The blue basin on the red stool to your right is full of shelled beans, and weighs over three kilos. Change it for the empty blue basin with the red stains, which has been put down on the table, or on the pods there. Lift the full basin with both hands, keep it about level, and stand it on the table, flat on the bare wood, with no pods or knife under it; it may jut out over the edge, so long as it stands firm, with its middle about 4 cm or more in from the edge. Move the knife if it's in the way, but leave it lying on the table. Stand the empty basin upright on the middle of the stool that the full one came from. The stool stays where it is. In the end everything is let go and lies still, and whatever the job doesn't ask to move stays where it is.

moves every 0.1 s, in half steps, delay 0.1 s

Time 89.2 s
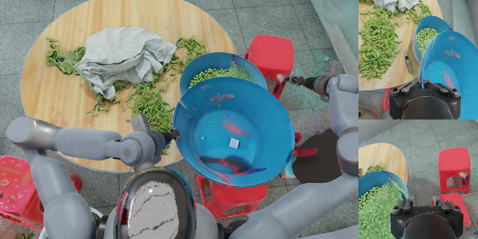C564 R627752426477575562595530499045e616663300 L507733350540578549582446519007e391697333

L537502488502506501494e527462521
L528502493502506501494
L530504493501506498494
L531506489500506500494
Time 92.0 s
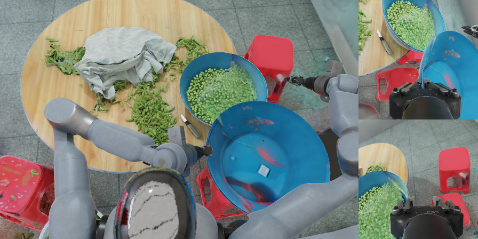C564 R627752426477575562595530499045e616663300 L536738336550577538584446498007e417693345

L558532476500514500494
L557540478498512499494
L554544478497512500494
L548552483500510500494
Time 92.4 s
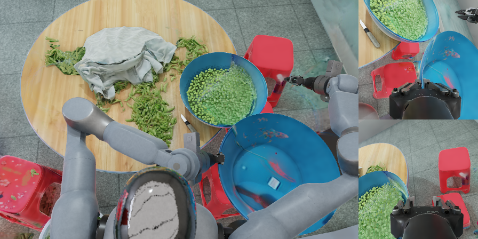C564 R627752426477575562595530499045e616663300 L548745331554577533583446490007e427697347

L540560487500506500494
L534564488499504502494
L526566492
L516572499
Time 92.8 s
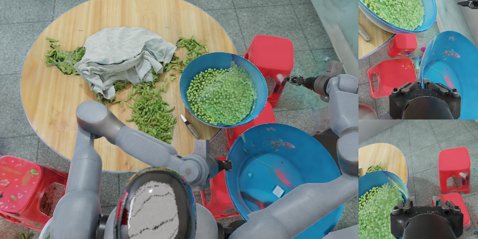C564 R627752426477575562595530499045e616663300 L557756329556577531583446486007e434703347

L507576500e501558486
L503574502497496500494e495566481
L498574503497494500494
L492574507497494500494
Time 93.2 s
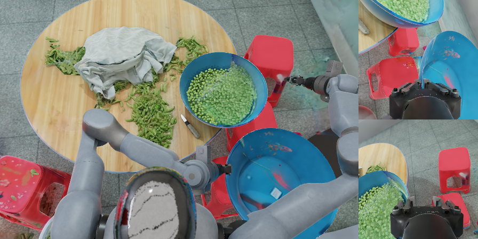C564 R627752426477575562595530499045e616663300 L558771329555577531583446487007e434713344

L487574510498494499494e479562474
L486574512500492500494e475572466
L484576508497492500494
L482574507497492500494
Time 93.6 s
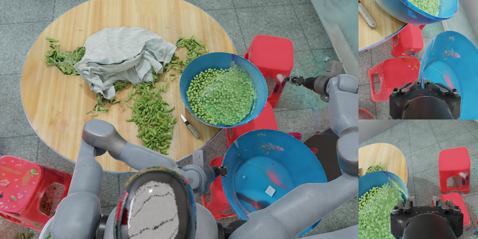C564 R627752426477575562595530499045e616663300 L556785332554577534583446490007e431724339

L480572513499490502494
L480572513499490502494e477562457
L480572513498492499494e472570451
L477576510496490499494
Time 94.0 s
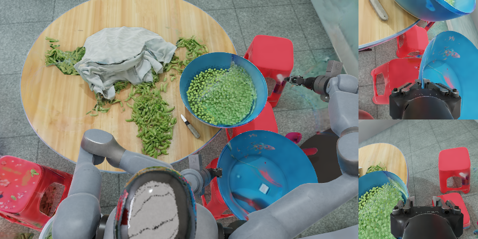C564 R627752426477575562595530499045e616663300 L553799335552577537584446495007e428733333

L482570511497490500494
L482568514500490500494e484546458
L479570514500490500494e480552450
L477574510497490500494
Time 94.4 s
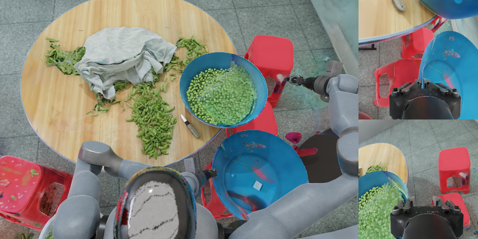C564 R627752426477575562595530499045e616663300 L549813338549577541584446501007e424742326

L482570511497492500494
L482570514500490500494
L478572513500490500494e492540451
L481572508497492500494e491544446
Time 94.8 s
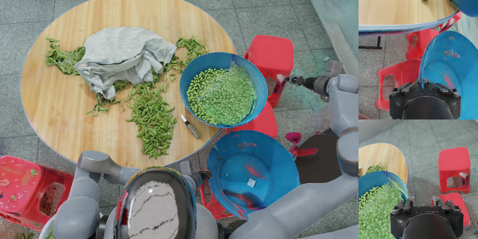C564 R627752426477575562595530499045e616663300 L545827342547577544584446506007e422749319

L484566505497492500494
L488554509500494500494
L494542505498494499494
L500524500
